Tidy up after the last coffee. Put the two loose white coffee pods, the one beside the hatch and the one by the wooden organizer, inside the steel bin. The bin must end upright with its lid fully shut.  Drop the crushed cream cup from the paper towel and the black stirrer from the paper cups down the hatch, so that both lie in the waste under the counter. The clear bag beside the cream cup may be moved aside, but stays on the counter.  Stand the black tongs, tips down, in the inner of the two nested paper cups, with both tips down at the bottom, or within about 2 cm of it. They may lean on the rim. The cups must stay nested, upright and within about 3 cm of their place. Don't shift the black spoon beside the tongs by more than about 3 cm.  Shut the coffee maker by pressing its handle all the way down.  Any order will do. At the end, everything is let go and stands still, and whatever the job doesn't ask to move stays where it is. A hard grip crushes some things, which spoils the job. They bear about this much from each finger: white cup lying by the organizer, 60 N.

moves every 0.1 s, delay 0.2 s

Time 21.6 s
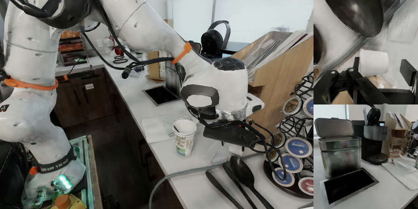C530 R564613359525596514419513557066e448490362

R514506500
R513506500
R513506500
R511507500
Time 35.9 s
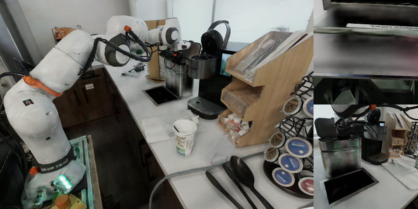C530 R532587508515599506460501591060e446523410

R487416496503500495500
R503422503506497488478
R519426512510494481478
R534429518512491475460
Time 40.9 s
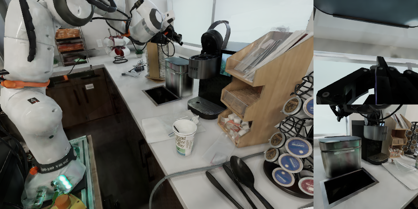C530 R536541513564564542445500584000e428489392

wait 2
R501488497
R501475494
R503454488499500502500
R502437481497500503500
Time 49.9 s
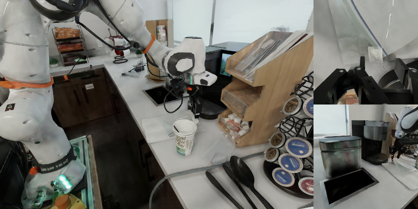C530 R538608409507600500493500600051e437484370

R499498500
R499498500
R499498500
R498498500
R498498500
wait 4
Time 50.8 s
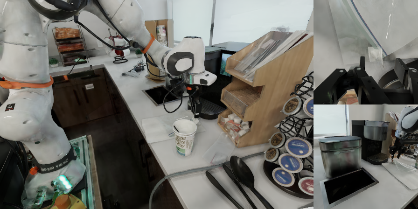C530 R538607409507600501493500600051e437484370

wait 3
R503507498
R506514497500501500500
R507521497
R507527499
R507528501
R507526502
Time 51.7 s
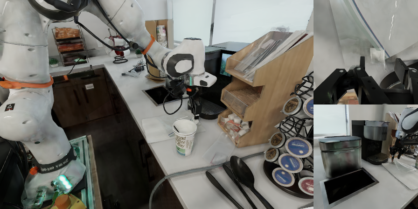C530 R538609408507600501493500600051e438484370

R507521502
R506516502
R506511502
R506508502
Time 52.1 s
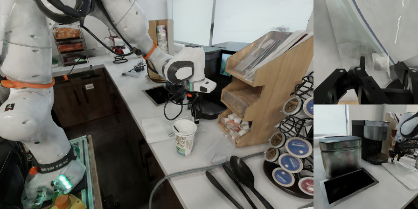C530 R538615407507600501493500600051e440486371

R506506502
R506505502
R506505502500500500493
R506504502500500500493
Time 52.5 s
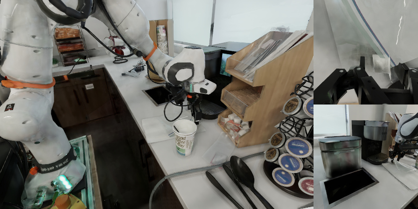C530 R538616407507600501493500600051e441487371

R505503502500500500489
R504502502500500500495
R502501501500500500460
R501500500500500500463
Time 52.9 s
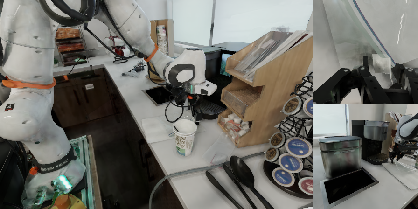C530 R539617408507600501493500600040e442488372

R500499500500500500465
R499499500500500500474
R499499500500500500481
R498499499500500500481
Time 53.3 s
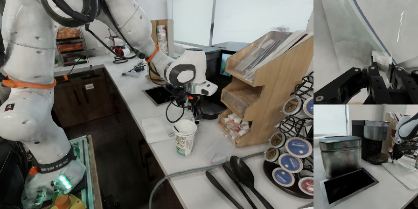C530 R540618408507600501493500600019e443488372

R498499499500500500481
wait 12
R499486500
R500474500
R500451500
R498432499
R490427504499499502490
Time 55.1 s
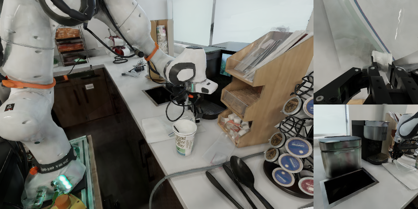C530 R540615408508600501493499600019e441487371

R484428510499498501490
R466449524499492500490
R452468535498488500490
R441488546498485499490
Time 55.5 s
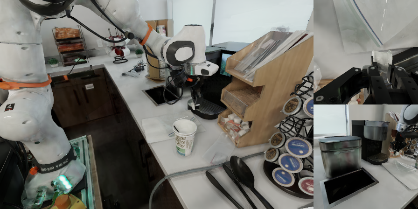C530 R538595410509600503492498600019e432481367

R437499552497485499490
R445505559497490498490
R456509564498495498490
R467512570
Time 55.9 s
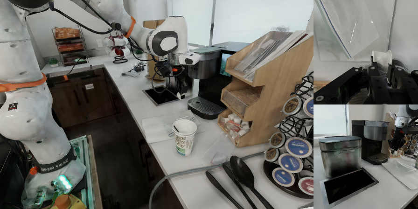C530 R521589425508600504477498597019e422477367

R475514575
R481517579498502498490
R486519584498502498490
R490525585498503499490
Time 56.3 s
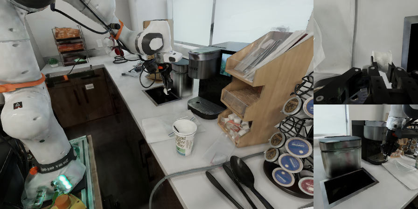C530 R506592446509600505473498596019e420477371

R493530583498503499490
R498539570498503499490
R503546559498503499490
R508547544498503499490
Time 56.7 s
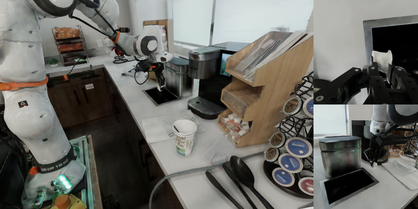C530 R498597469509599505472498596019e425482381

R511546534499503498490
R512536525499503498490
R512527519499502498490
R511516515499502497490
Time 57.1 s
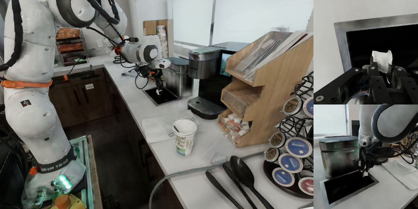C530 R496609479508600504473498596019e431489390

R511508512499502497490
R510504510499502497490
R509503509499502497490
R509504508498502498490
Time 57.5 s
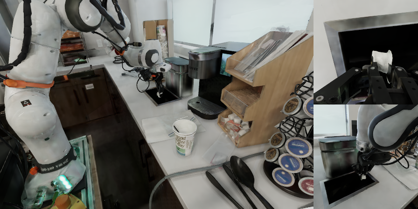C530 R496614482508600504473498596019e433492393

R508504508498502498490
R507505507498502498490
R505505504
R503503501
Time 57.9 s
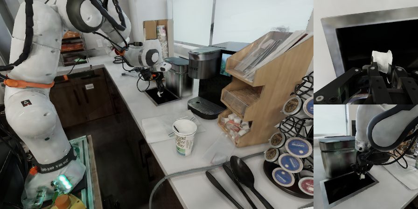C530 R497614483509599504474498596019e434492393

hold
R500498497
R499497497
R498498498
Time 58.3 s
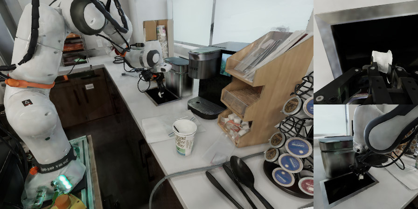C530 R499615484510599503475500597019e434494395

R498498498
R498499498
R498498498
R499498498
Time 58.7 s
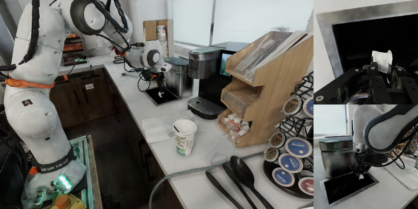C530 R499615484510599503475500597019e434494395

R499498498
R499498498
R499498498
R499499498
R498499498
R498500498
R498500498
R498500498
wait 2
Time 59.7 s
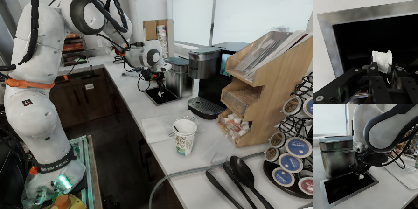C530 R499615484510599503475500597019e434494395

hold
hold
hold
hold
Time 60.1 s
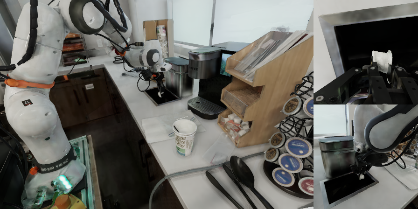C530 R498615483510599502475500597019e434494395

R501500501501500500524
R501500501501500500524
R501500501501500500523
R501500501501500500515
R501500501501500500507
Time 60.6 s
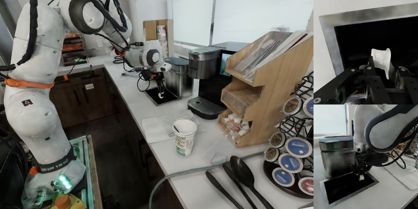C530 R498615483510599502475500597031e434494395

hold
hold
hold
R498490493501501501500
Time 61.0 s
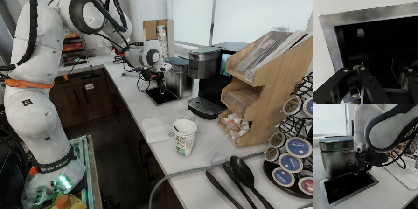C530 R498615483510599502475500597042e434493394

R497481484500502502500
R494462468500504503500
R490447454500506505500
R488439440499507506500
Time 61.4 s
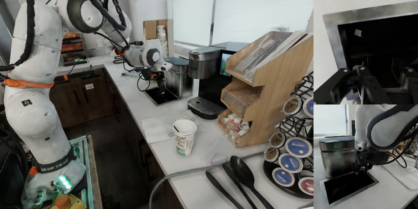C530 R499612482511599503476499597042e433491392

R486437432499507507500
R488444425499508507500
R490452422499509508500
R495464418499510508493
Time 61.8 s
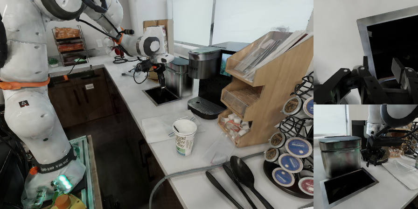C530 R500596466507600503485498599042e426482381

R500473416499511509493
R504480414500511509491
R507484414500511510500
R508486414501511510493
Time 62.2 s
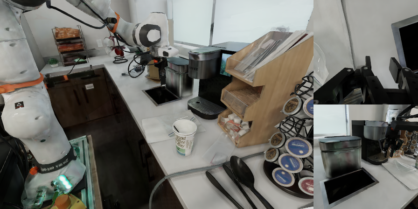C530 R501584441501600502496498600035e416475368

R509486415501511510500
R510485417501512509492
R510485418501512509500
R510490421501511509494
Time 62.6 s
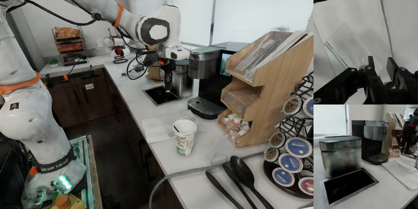C530 R507581413493600502510499600027e412473360

R510496423501510509500
R510505431501507507500
R510512438501503505500
R509517451501501504500
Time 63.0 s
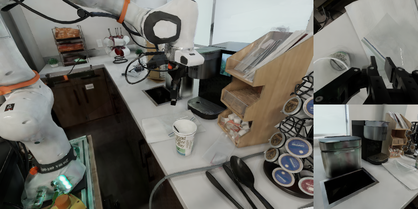C530 R511578387487599503522500598020e410473355

R508521460500499503500
R508518474
R509515483
R509510491
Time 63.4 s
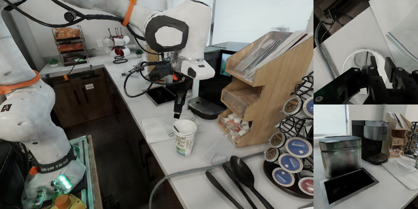C530 R512582370484599505525499597020e412473353

R509506496
R508504498
R508503498
R508503498
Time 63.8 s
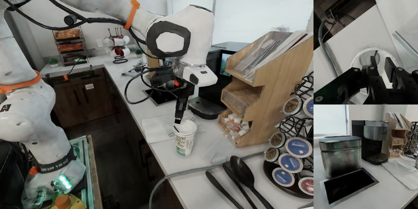C530 R512585367484599505524500597020e413473353

R508503498
R507502498
R507501499
R506500499
R505499500
R502499500
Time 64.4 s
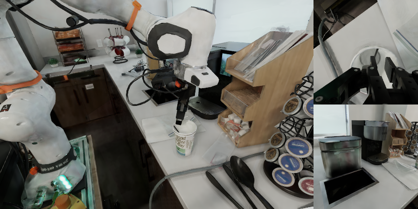C530 R514586367484599504524500597020e414473353

hold
R499498500
R498498500
R498499500
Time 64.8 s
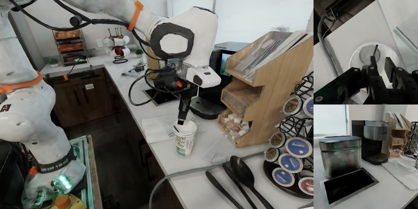C530 R515586367484599504524500597020e416474354

R497499500
R497499500
R497499500
R497499500
R498499500
R498499500
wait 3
R499505500500498500500
R498510499501496500500
R497516499501497500500
R497522499
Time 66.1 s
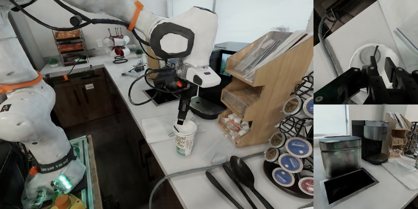C530 R515586367483599504522500597020e416474354

R497526500
R499527502
R500527503
R500527503
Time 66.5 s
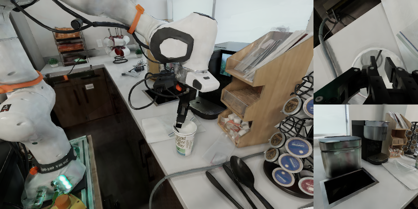C530 R513589366482598503520501598020e417474354

R501523503
R501519503
R502514503
R503510504
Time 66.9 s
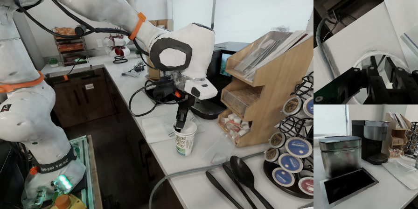C530 R512595366481598502520502598020e418474355

R503508504
R503508504
R503508504502500498493
R503508503502500498493
R501508503502500498490
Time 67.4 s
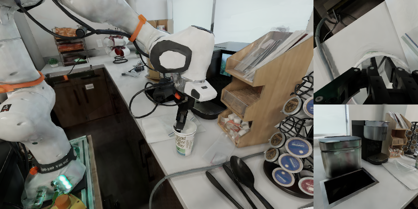C530 R512596366481598502520502598019e419475355

R501506503501501499495
R500504502501501499488
R500501501500500500492
R500500501500500500494
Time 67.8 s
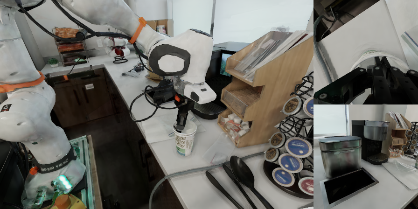C530 R512598367483598503520500598007e419475355

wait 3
R500486500
R500473500
R500448500
R498425500
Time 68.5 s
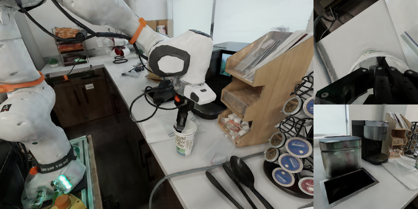C530 R513598367483599504520500598002e419474355

R496413501
R495411501
R492430514497501501498
R490451527496501501498
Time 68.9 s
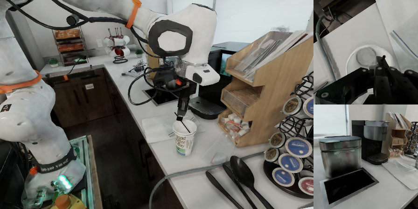C530 R514581369484599506519497598002e413473353

R487475549496501502498
R484491566495502503498
R483498578496502503498
R484501583497502503498
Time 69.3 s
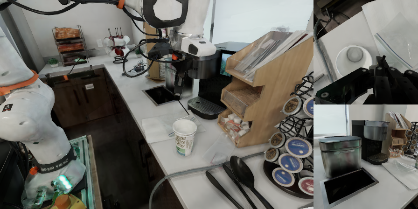C530 R512567379485599506518496598002e407472352

R487503584497503502498
R492505583498503501498
R495508584498503500498
R496511584498503499498
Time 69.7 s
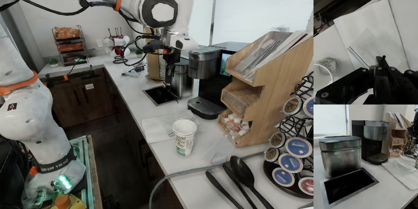C530 R505568405484599505517498599002e409472357

R496515585498504497498
R497517585497504495498
R497520585497503494498
R497522585496503493498
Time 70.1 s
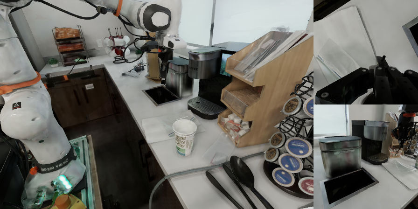C530 R501572431486599504517498598002e414474364

R499524583496503492498
R500526583496503491498
R502532578496503492498
R503538573496502492498
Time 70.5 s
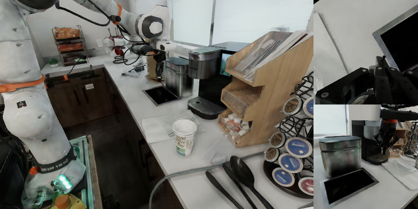C530 R496579457492600504518498598002e420478374

R506547558497502494498
R508553546497502496498
R509550532498503498498
R510544524498503498498
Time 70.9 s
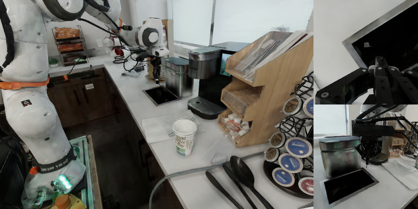C530 R492592478498600502518499598002e427485386

R510530517499502498498
R509518513499502498498
R508506509499502498498
R508498507499502498498
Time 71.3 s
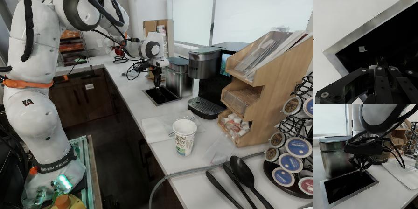C530 R493607484498600501518499598002e432491393

R507495505499502497498
R506495504499502497498
R506496503498502498498
R505496503498502498498
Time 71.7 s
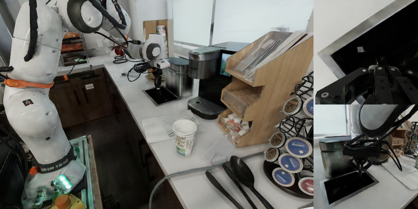C530 R493608485498600502519499598002e433493395

R504497502
R502498501
hold
hold
